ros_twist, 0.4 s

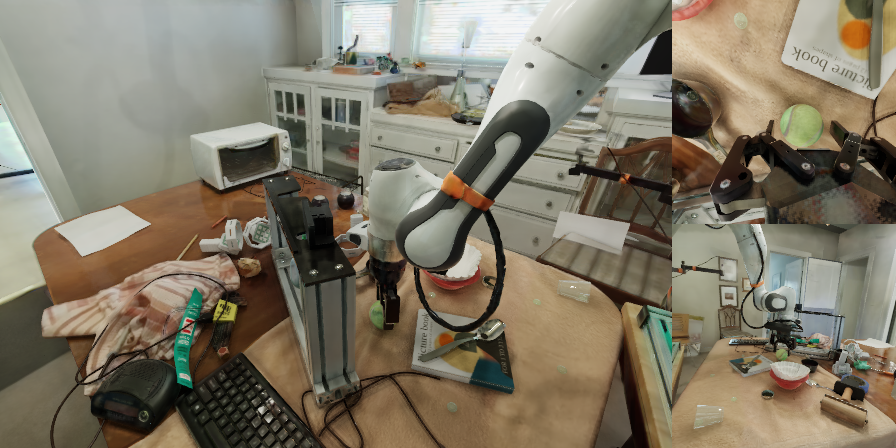R 569 43 36, -1 1 -100, -57 82 2, 85. Camera 381 537 573, 46 -73 -51, -85 -53 -1

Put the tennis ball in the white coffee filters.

twist: {linear: {x: 0.001, y: 0.001, z: -0.010}, angular: {x: 0.00, y: 0.00, z: 0.00}}
gripper: {position: 0.086}
